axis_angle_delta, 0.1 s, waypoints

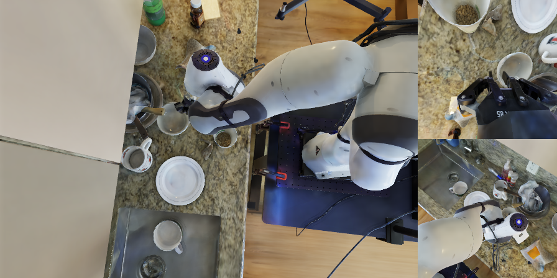R 522 -109 258, 16 11 -98, 85 50 19, 34. Camera 431 149 1181, 1 -16 -99, -99 -10 0

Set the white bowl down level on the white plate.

position: 1.3 0.3 -2.7; rotation: 0.13 -0.86 -0.49 1.8; gripper: 3.5
